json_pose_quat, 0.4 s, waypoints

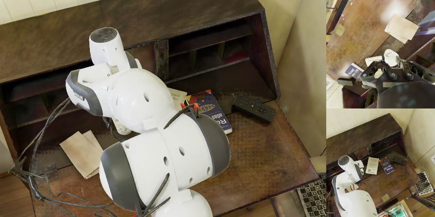R 535 12 181, 0 -1 -100, 73 69 -1, 46. Camera -158 84 1198, 53 -17 -83, -32 -95 -1
{"arm": {"position": [0.535, 0.012, 0.181], "rotation": [0.002, 0.396, 0.918, -0.006], "gripper": 0.046}}

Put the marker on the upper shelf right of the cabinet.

{"arm": {"position": [0.549, 0.029, 0.126], "rotation": [-0.001, 0.441, 0.898, 0.000]}}
